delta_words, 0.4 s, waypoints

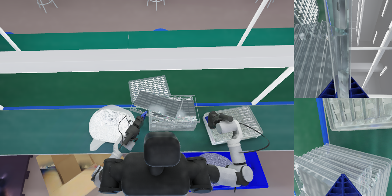R 435 1201 523, -7 82 57, -4 57 -82, 0. L -28 1201 576, 48 4 88, 2 -100 4, 16. Camera 1378, -2 86 51, 100 2 0

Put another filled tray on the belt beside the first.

R right 1 near 1 tipaway 0 L right 1 up 24 away 9 tipaway 1 tipright 1 close 16
